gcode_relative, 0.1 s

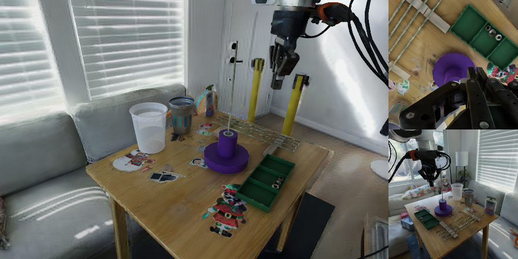R 461 -53 254, 1 -1 -100, -48 88 -1, 7. Camera 380 534 424, 41 -77 -48, -88 -48 2

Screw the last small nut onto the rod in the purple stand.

G91 G1 X3.5 Y0.9 Z12.1 A0.0 B0.0 C4.2 S0.1
